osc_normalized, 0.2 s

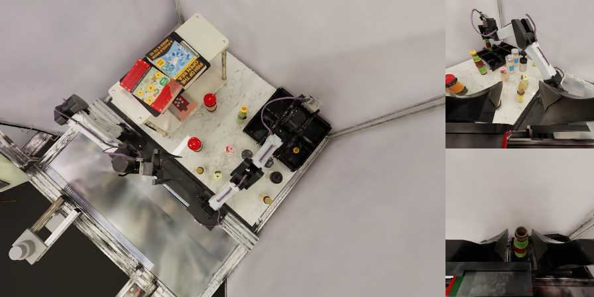R 723 -344 193, 100 -9 -4, -9 -100 0, 57. L 85 -84 269, 63 -77 5, -78 -63 4, 86. Camera 200 -243 1024, 9 9 -99, 64 -77 -1

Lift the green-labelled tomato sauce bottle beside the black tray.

[-0.162, 0.050, 0.090, 0.003, 0.033, 0.030, -0.62, -0.036, 0.040, 0.005, 0.000, -0.008, 0.001, -1.00]
